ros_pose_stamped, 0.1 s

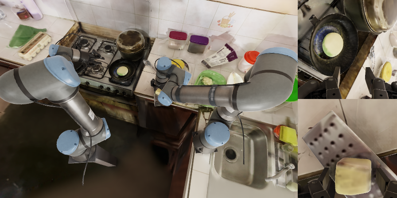R 343 -121 227, 0 0 -100, -60 -80 0, 71. L 580 282 306, 32 -67 -67, 29 -60 74, 41. Camera -186 -11 1160, 46 -3 -89, -6 -100 1
right_pose: {position: {x: 0.3427, y: -0.1212, z: 0.2271}, orientation: {x: -0.950, y: 0.314, z: 0.000, w: 0.002}}
right_gripper: {position: 0.0714}
left_pose: {position: {x: 0.5796, y: 0.2815, z: 0.3062}, orientation: {x: 0.891, y: 0.203, z: 0.088, w: 0.398}}
left_gripper: {position: 0.0412}

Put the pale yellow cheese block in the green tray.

right_pose: {position: {x: 0.3425, y: -0.1210, z: 0.2273}, orientation: {x: -0.949, y: 0.314, z: 0.000, w: 0.003}}
right_gripper: {position: 0.0310}
left_gripper: {position: 0.0409}
